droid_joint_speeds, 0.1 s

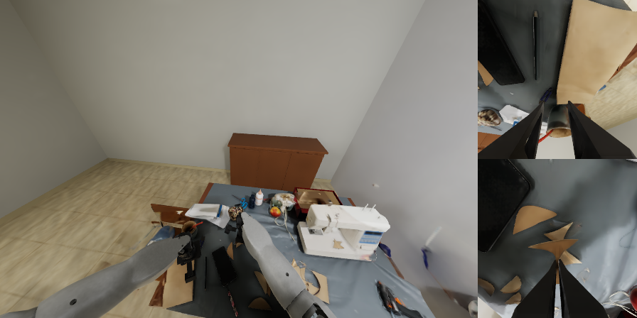R joints -18 0 31 72 80 -45 86, 537 22 56, 0 -1 -100, 97 -26 1, 4. L joints 22 59 -58 -107 -58 -20 65, 441 281 107, 17 6 -98, -34 94 0, 40. Torso joints -47. Base. Camera 152 57 882, 83 -1 -55, 0 -100 1

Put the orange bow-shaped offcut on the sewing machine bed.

[0.02, 0.00, 0.00, 0.03, 0.00, 0.03, 0.00, 0.99, 0.00, 0.00, 0.00, 0.00, 0.00, 0.00, 0.00, 0.56, 0.000, 0.000, 0.000, 0.00]
